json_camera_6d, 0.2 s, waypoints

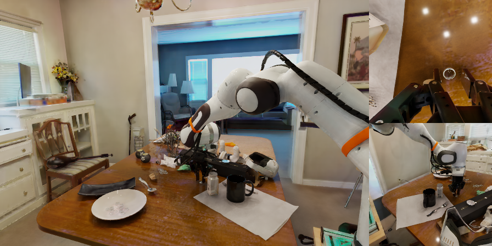R 85 295 1069, 3 98 19, -79 -10 60, 33. Camera 519, -1 -98 -19
{"arm": {"position": [0.085, 0.295, 1.069], "rotation": [-0.611, 0.168, -0.774, -0.791, -0.098, 0.603], "gripper": 0.033}}

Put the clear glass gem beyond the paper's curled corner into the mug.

{"arm": {"position": [0.084, 0.293, 1.069], "rotation": [-0.611, 0.169, -0.774, -0.792, -0.103, 0.602], "gripper": 0.033}}
